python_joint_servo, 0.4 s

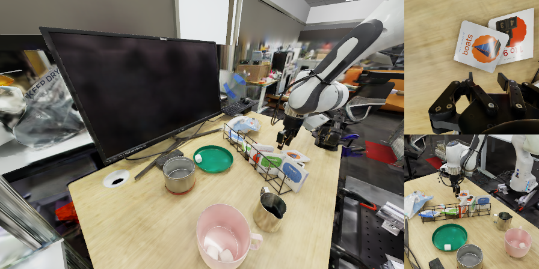R joints 0 18 -20 -140 16 157 -20, 447 -184 45, -1 -1 -100, 27 96 -1, 58. Camera 356 515 444, 58 -63 -51, -73 -68 1
arm.servo_j([0.006, 0.317, -0.347, -2.443, 0.273, 2.733, -0.353])
arm.gripper.move(0.058)

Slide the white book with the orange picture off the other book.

arm.servo_j([-0.010, 0.332, -0.327, -2.430, 0.302, 2.743, -0.372])
arm.gripper.move(0.057)
